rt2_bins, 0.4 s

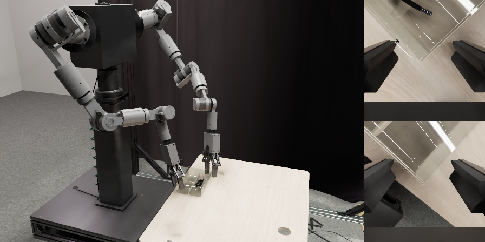R 358 -123 38, 32 -13 -94, 68 -66 32, 60. L 464 48 32, 7 -26 -96, -69 68 -24, 59. Camera 849 -1408 860, -33 88 -34, 94 35 0

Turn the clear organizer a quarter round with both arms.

0 130 128 128 127 128 128 109 127 127 127 129 128 130 108
